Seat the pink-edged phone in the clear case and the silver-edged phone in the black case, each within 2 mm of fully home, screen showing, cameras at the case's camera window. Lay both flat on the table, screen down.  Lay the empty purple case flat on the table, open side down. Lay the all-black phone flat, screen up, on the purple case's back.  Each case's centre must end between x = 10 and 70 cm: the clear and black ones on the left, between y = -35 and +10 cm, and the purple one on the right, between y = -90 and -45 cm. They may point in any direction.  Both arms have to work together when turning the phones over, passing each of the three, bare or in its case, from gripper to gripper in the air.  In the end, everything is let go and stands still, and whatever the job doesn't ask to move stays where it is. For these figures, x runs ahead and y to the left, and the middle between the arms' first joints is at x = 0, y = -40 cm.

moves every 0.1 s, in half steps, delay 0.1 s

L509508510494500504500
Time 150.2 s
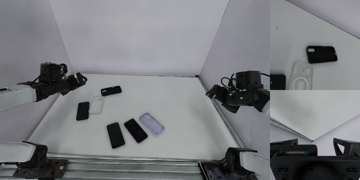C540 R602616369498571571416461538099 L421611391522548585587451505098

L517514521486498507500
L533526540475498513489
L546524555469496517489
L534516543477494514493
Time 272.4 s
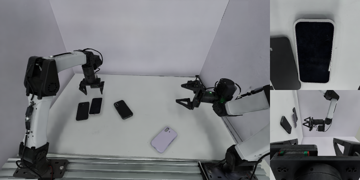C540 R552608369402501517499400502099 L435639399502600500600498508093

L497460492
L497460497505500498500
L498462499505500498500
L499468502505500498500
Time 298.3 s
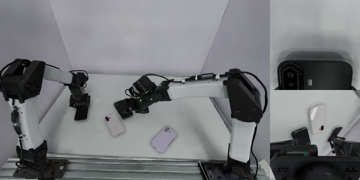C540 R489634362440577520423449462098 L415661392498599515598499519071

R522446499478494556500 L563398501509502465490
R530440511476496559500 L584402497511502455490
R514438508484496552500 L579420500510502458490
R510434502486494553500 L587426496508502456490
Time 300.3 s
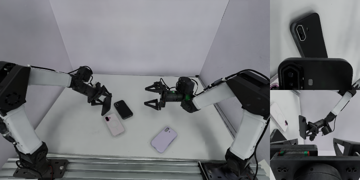C540 R510614370400505502495400502098 L459637385570568521567427515071

R504494491502496505500 L589402497515506445490
R506502492 L596394494517508442490
R505504493 L600388496518508438490
R504506495 L585394496518508444490
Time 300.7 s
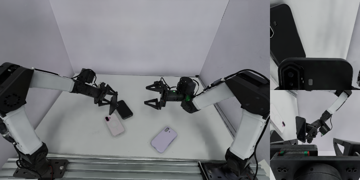C540 R511612369400502501498400502098 L470634384581554523552416514071

R503504499 L593392493519510441490
R500506500 L592394494518510440490
R500506500 L581406494515510445490
R500504500 L578414491514512449490
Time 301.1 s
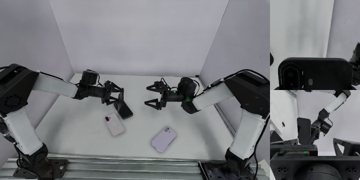C540 R511612369400501500499400501098 L481627383590535524534406510071

L568414490515510452490
L560414492516510454490
L555418489516510459490
L546422490515508465490
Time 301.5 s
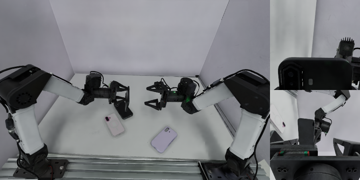C540 R511613369400501500499400502098 L489623383595520523519402509071

L539426491515508470490
L534430491515506471490
L531434494514506473490
L531436494513504475490
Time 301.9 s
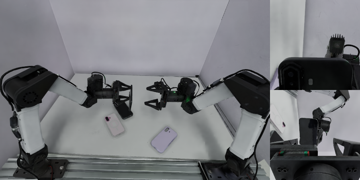C540 R511613369400501500499400502098 L494621382597512522510401507071

L530434496513504475490
L526434496515504476490
L520436500516502479490
L516438503514502482490
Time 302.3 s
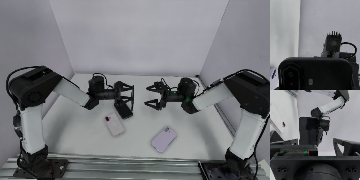C540 R511613369400501500499400502098 L496620381598507520506400508071

L514440502515502485490
L514442502515502485490
L514442502515502485490
L512446503515502487490
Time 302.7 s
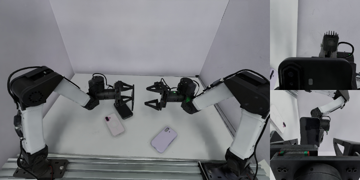C540 R511613369400502500498400502098 L497619381598505520504400507071

L509456504511500490490
L504472502507500494490
L500486500
L498494499
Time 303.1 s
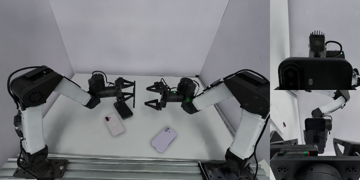C540 R511613369400502500498400502098 L498613381598499520499400501071

L498494499
L498494499
L498494499
L498494499
L498494499
L498494499
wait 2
L500504500
